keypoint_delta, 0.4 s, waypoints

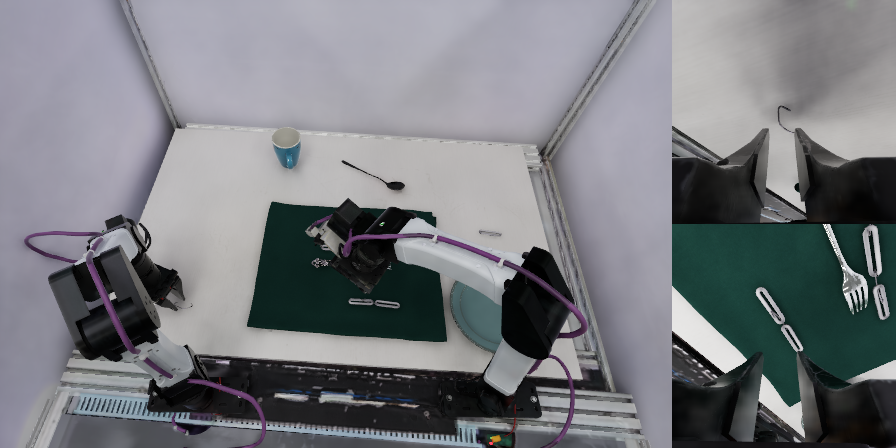R 76 816 383, -17 96 20, 57 -7 82, 32. L -366 901 369, 0 100 -1, 40 1 92, 24. Camera 930, 1 84 55, 100 -1 0

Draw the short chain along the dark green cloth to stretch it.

R466532517551507448515511474 L500500500502500505498500496
